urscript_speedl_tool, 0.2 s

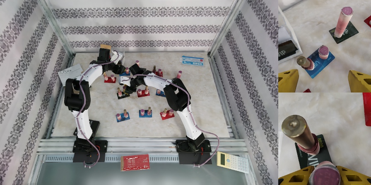R -110 908 543, -66 75 2, 2 -2 100, 24. L -143 828 680, 47 70 54, 77 -3 -64, 59. Camera 957, -1 87 50, 100 2 0

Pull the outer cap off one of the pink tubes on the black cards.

speedl(in_tool([0.000, 0.002, 0.000, 0.00, 0.00, 0.00]), a=5) # right
rq_move(255) # right
speedl(in_tool([0.088, 0.067, -0.012, -0.16, 0.16, 0.14]), a=5) # left
rq_move(95) # left
